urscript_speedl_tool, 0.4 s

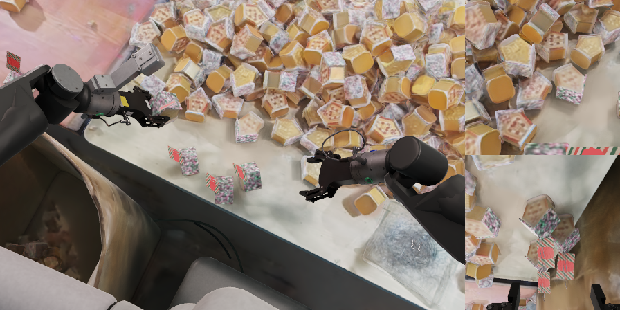R 159 894 253, -54 83 15, -26 0 -97, 65. L -164 915 413, 52 82 25, 43 0 -90, 46. Camera 1101, 0 95 32, 100 0 0

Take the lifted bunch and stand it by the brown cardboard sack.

speedl(in_tool([0.114, 0.017, -0.087, 0.00, -0.07, 0.00]), a=5) # right
rq_move(17) # right
speedl(in_tool([-0.025, -0.066, -0.009, 0.26, 0.04, -0.38]), a=5) # left
rq_move(250) # left
